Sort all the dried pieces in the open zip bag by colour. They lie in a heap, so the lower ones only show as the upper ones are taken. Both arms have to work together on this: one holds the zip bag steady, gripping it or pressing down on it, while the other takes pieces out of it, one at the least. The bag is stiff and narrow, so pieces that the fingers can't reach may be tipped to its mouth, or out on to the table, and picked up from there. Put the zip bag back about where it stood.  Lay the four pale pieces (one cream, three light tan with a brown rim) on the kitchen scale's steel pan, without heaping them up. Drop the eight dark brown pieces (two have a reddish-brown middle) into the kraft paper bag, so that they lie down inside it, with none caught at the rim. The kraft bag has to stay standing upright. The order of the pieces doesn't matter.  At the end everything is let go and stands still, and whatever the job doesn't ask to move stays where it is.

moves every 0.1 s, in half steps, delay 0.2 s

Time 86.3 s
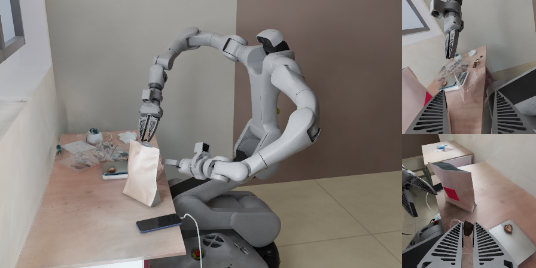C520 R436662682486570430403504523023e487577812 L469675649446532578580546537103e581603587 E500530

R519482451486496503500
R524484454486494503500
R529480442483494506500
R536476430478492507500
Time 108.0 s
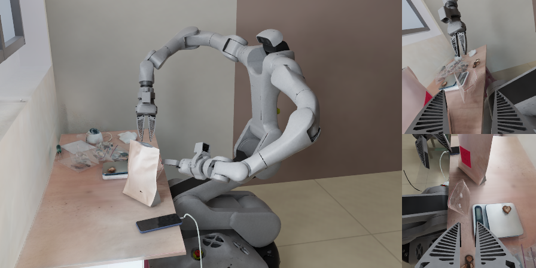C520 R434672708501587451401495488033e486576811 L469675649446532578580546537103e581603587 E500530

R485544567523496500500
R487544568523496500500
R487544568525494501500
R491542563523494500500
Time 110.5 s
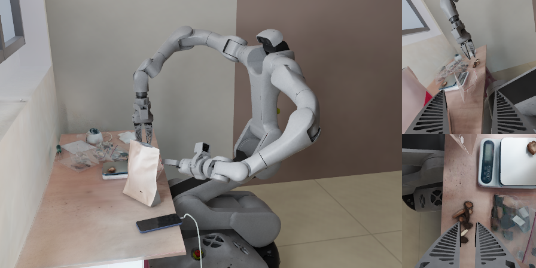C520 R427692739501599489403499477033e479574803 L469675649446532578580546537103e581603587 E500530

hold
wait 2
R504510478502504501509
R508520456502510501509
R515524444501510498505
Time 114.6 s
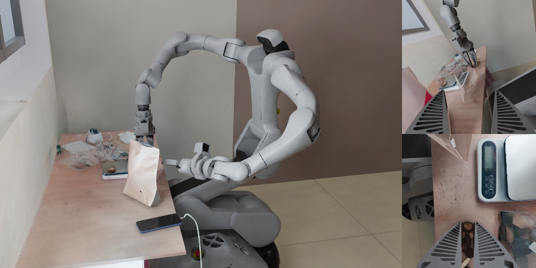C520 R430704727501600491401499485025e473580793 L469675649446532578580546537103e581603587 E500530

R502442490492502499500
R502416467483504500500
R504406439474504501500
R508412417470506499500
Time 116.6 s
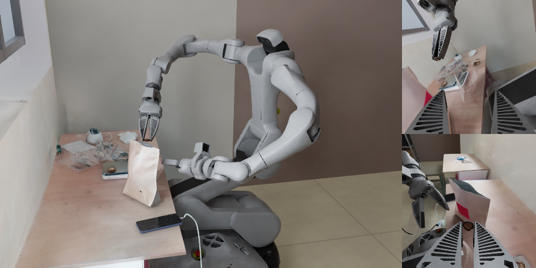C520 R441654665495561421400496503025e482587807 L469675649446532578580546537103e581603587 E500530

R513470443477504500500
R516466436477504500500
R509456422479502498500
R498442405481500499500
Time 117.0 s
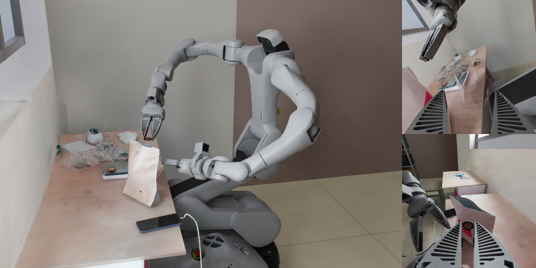C520 R443649655492547412400498508025e483591807 L469675649446532578580546537103e581603587 E500530

R491446413485500499500
R494456427487500499500e473518453
R499476459494500500500e487518473
R505504487
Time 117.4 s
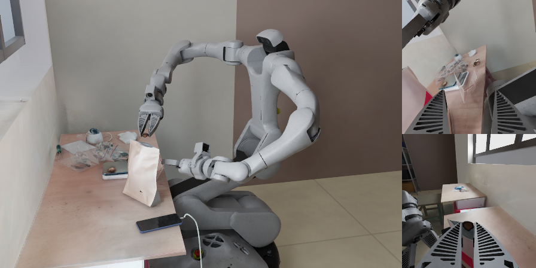C520 R442638639491536407400499509025e478593799 L469675649446532578580546537103e581603587 E500530

R503510499
hold
hold
hold
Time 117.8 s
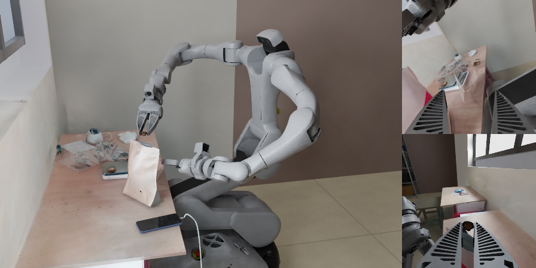C520 R442636635491534407400500509025e476594797 L469675649446532578580546537103e581603587 E500530

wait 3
R500500500500500500524
R500500500500500500524
R500500500500500500516
hold
hold
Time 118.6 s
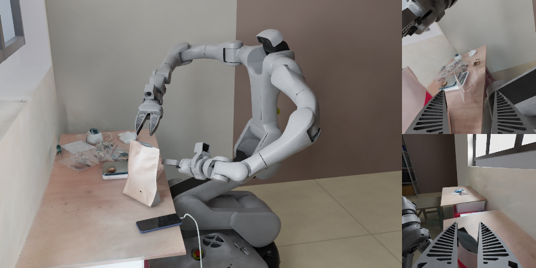C520 R442636635491534407400500509046e476595796 L469675649446532578580546537103e581603587 E500530

hold
hold
hold
hold
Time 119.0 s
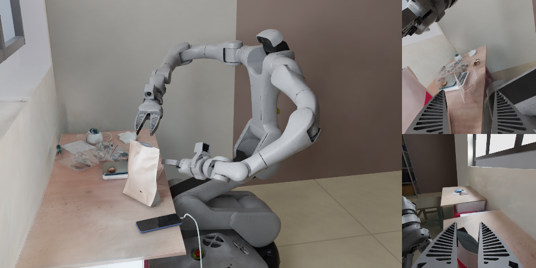C520 R442636635491534407400500509048e476594797 L469675649446532578580546537103e581603587 E500530

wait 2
R499502530502500501500
R499502558506498500500
R495508575510496502500
R491516578512496502500
R491520578514496503500
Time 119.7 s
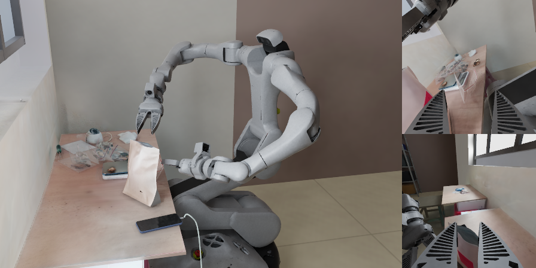C520 R442637642493537407400500508048e479593801 L469675649446532578580546537103e581603587 E500530

R493512551507498503500
R492516548509498504500
R496528561514494503500
R492532572516494502500
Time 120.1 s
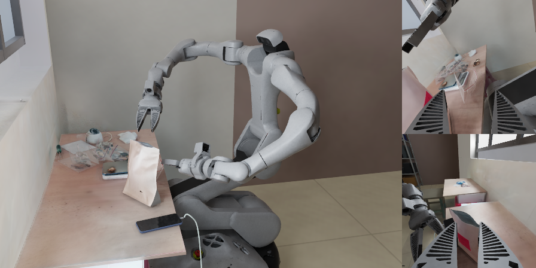C520 R441640654494543410400498505048e483591808 L469675649446532578580546537103e581603587 E500530

R491520550510498502500
R489522550512498502500
R493530562516494504500
R492534572518494503500
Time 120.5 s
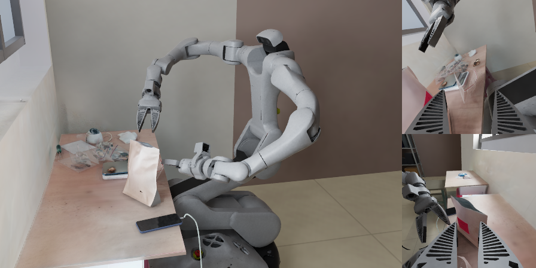C520 R440644665497551414400496502048e487590811 L469675649446532578580546537103e581603587 E500530

R490522548510498502500
R490522548510496502500
R491530561516494504500
R487534572518494503500
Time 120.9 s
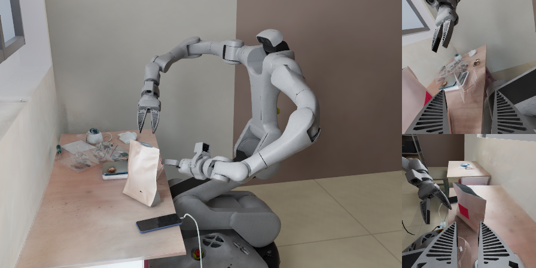C520 R439649676499558419400495497048e489589814 L469675649446532578580546537103e581603587 E500530

R492522548512496502500
R490524548512498502500
R490534558516494502500
R488538570519494501500
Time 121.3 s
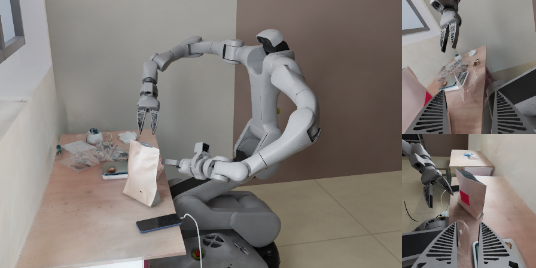C520 R438655686501566425400493493048e491589815 L469675649446532578580546537103e581603587 E500530

R490524548512496502500
R491524546514496503500
R490534558518494503500
R487538568520494503500
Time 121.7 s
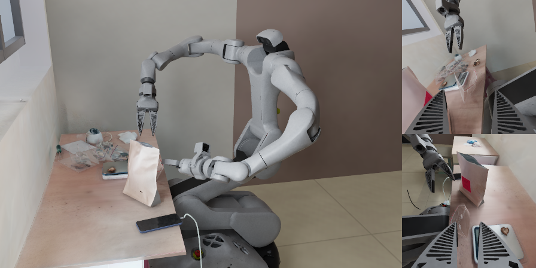C520 R436660697502573432401492488048e491588816 L469675649446532578580546537103e581603587 E500530

R492526544513496501500
R491526546513496501500
R490534560518492503500
R489538567520492503500
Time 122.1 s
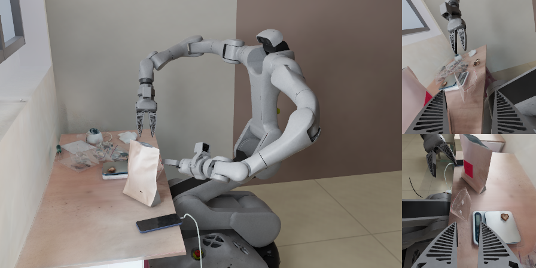C520 R434666707503580440402492484048e492588816 L469675649446532578580546537103e581603587 E500530

R493524540512494502500
R492524542514494503500
R491532557518492503500
R490536565521492502500
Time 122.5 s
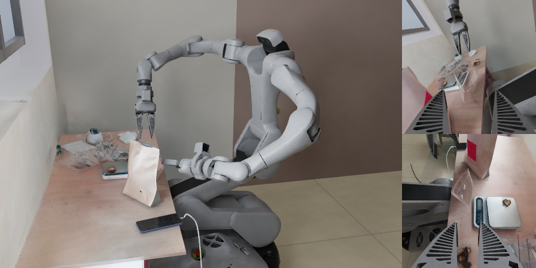C520 R432672718504586450403493479048e491588816 L469675649446532578580546537103e581603587 E500530

R492524542513494501500
R493524540512494502500
R491534557518492505500
R492538565520492503500
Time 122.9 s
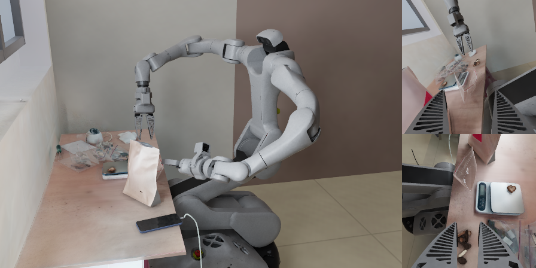C520 R430678728505592460404494474048e491588815 L469675649446532578580546537103e581603587 E500530

R495524541513494501500
R494524543513494501500
R492534559518492503500
R493538564518492503500
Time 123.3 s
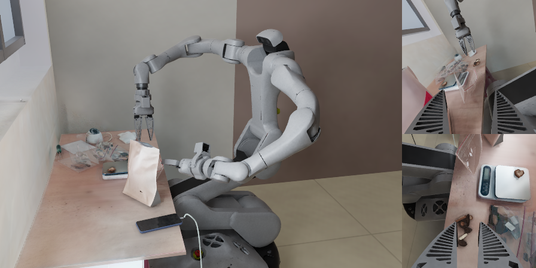C520 R428683738504595470405495470048e490588815 L469675649446532578580546537103e581603587 E500530

R497526542513492501500
R499524536511494500500
R499524536513494501500
R500522534511496500500
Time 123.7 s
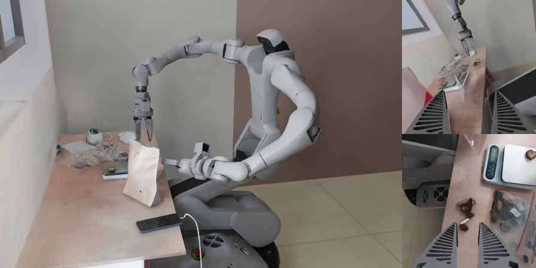C520 R426688748503598480406496466048e490589814 L469675649446532578580546537103e581603587 E500530

R500518528509496499500
R501516526508496501500e495484496
R503514520506496500500e494480498
R484494507503496503500
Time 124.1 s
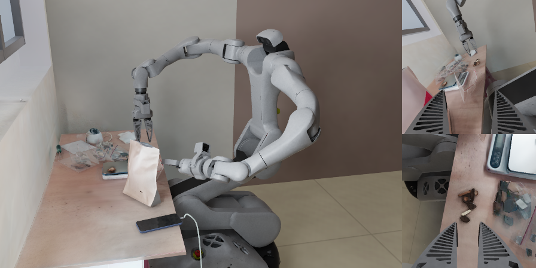C520 R426693755504599487407499463048e489589814 L469675649446532578580546537103e581603587 E500530

R489498506
R499508513504498501500
R500508517506498500500
R499506515e495484496
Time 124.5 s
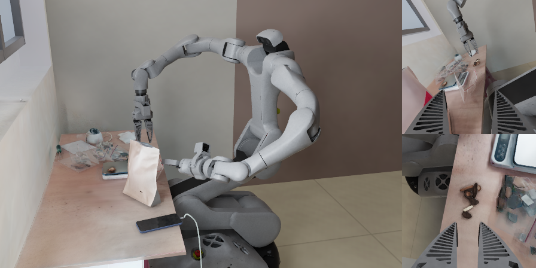C520 R425693757503599489408499462048e489586813 L469675649446532578580546537103e581603587 E500530

R498504510e495484496
R491492496
R497496497
hold
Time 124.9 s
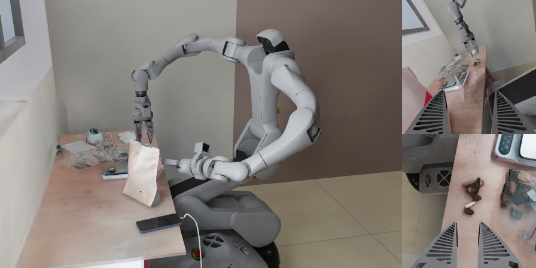C520 R425695759503600492408500462048e488585813 L469675649446532578580546537103e581603587 E500530

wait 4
R506512485500506500493
R510520474500512500493
R516524474500514500500
R510514485500510500500
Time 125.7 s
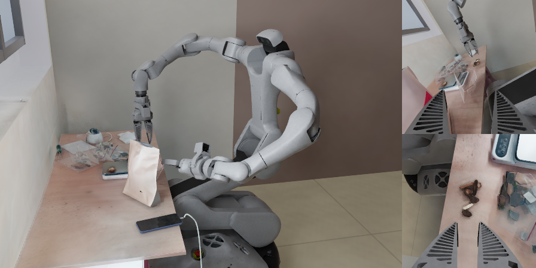C520 R425695757502600491407499464043e488585813 L469675649446532578580546537103e581603587 E500530

R504514491
R501516492e489492489
R502516494e489492489
R494508493
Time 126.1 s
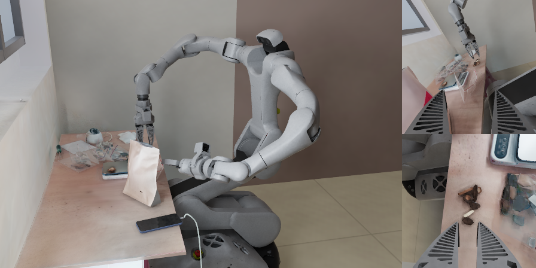C520 R427699754502600491405499469041e487585812 L469675649446532578580546537103e581603587 E500530

R496508494
R501514498
R502516501
R501514503
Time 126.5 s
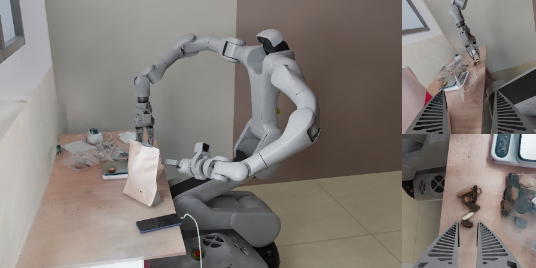C520 R427701753502600491405499469041e485584810 L469675649446532578580546537103e581603587 E500530

R502508501
hold
hold
hold
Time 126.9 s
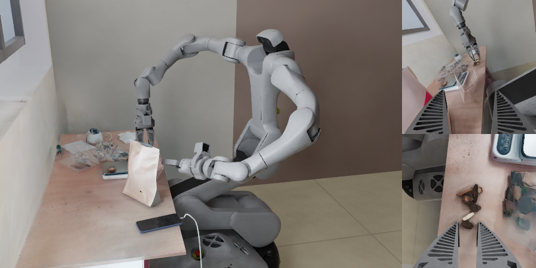C520 R427703753502600491405499469041e485585810 L469675649446532578580546537103e581603587 E500530

R500502500500500500480
R500500500500500500480
R498500499500500500491
R498500499500500500494
R500500500500500500494
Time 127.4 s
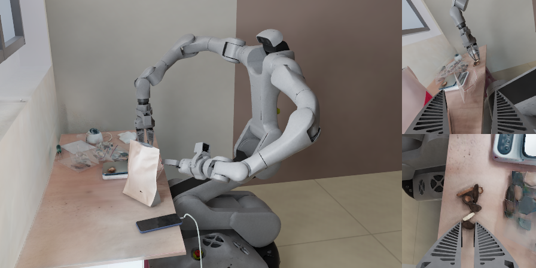C520 R427704753502600491405499469027e485585810 L469675649446532578580546537103e581603587 E500530

R500500500500500500494
R500500500500500500504
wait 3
R501472498496500499507
R500444494494502500500
R497422463485506501500
R499416435478508500500
R506436429477508498500
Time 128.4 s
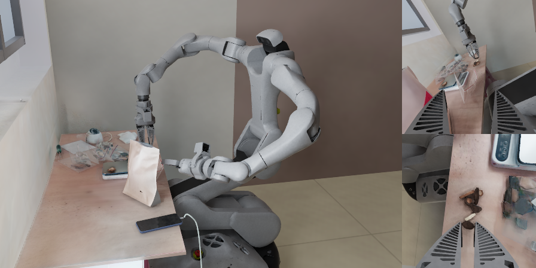C520 R428697751503599488405499470027e487584812 L469675649446532578580546537103e581603587 E500530

R506458434481506499500
R504468435483506500500
R502480460490504498500
R502482460490504498500
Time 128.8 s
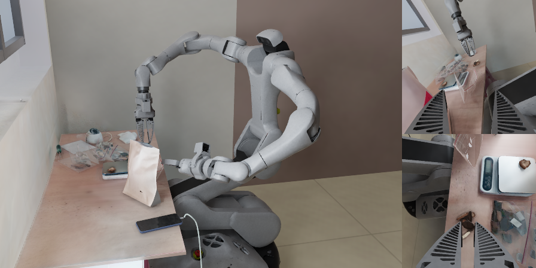C520 R429686737503596473403496475027e488582813 L469675649446532578580546537103e581603587 E500530

R506476445485506499500
R508472435484506498500
R506484462492504499500
R504484461492504499500
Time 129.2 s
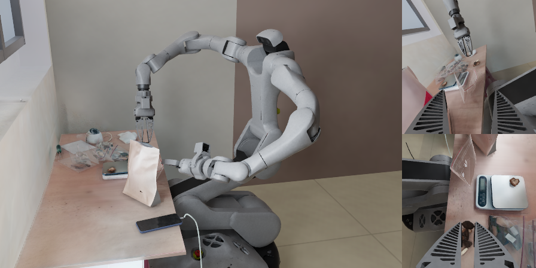C520 R430681726503593464403495478027e488582813 L469675649446532578580546537103e581603587 E500530

R507476443485504499500
R509472433484504498500
R508484458490502498500
R506484457490502498500
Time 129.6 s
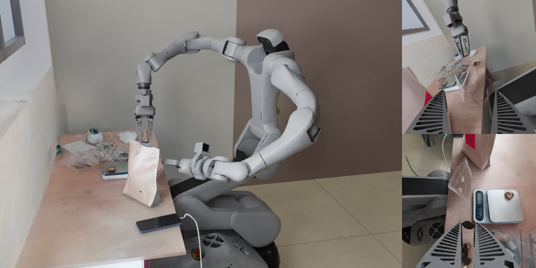C520 R431676716503589455402494482027e487582812 L469675649446532578580546537103e581603587 E500530

R508476441485504499500
R510470429483504500500
R508484456490502498500
R508484458490502498500
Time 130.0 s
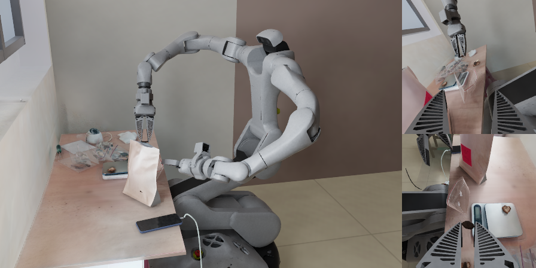C520 R432672705502585447401493485027e486582811 L469675649446532578580546537103e581603587 E500530

R507476443485504499500
R510470431482504497500
R508484456490502498500
R510484457489504500500
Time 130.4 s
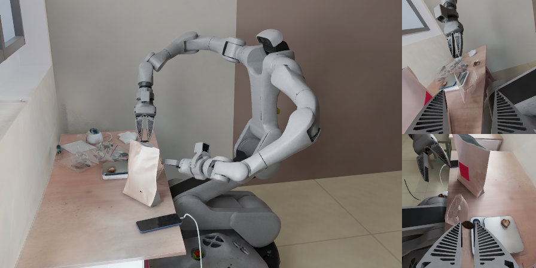C520 R434667695502579439401493489027e485583810 L469675649446532578580546537103e581603587 E500530

R514476441484506498500
R517472434482504497500e494500493
R509484459490502498500
R516486459487502499500
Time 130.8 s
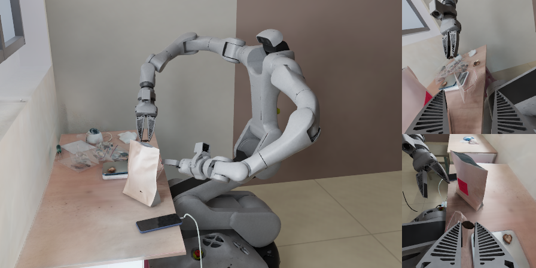C520 R436662684500573432400494493027e484583809 L469675649446532578580546537103e581603587 E500530

R522478444481506499500
R529476436480506497500
R518484460488504498500
R520486459485504499500
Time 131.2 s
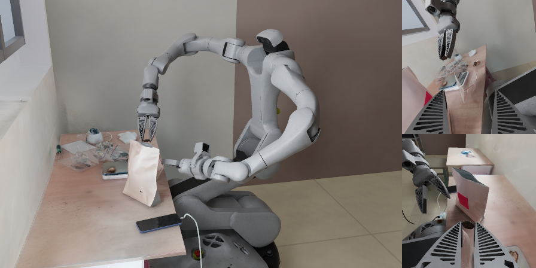C520 R439658673498565424400494497027e484584809 L469675649446532578580546537103e581603587 E500530

R528478444479506498500
R537474437476506495500
R523486462486502497500
R515482461488502498500
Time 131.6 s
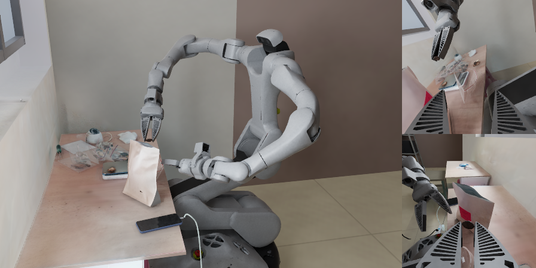C520 R443654663496555417400495501027e484587809 L469675649446532578580546537103e581603587 E500530

R509470443484504498500
R513466432482506497500
R512482458490502498500
R499470446490502498500
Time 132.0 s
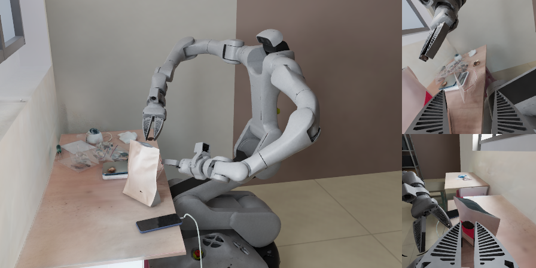C520 R445649654494546411400497505027e482589807 L469675649446532578580546537103e581603587 E500530

R480448424485504499500
R479448421485502499500
R484462436490502498500
R492480465
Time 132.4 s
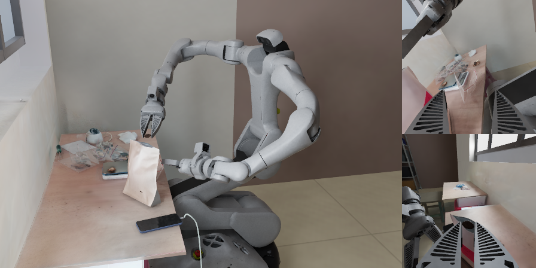C520 R444640641492538408400499508027e478590801 L469675649446532578580546537103e581603587 E500530

R501494487e497510492
Re502510501
R499510504
R499508502
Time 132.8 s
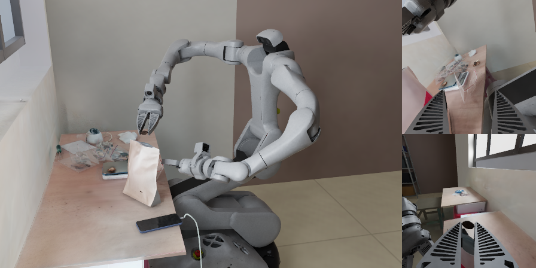C520 R442636635492534406400500509027e475590796 L469675649446532578580546537103e581603587 E500530

R499504502
R499504502
hold
hold
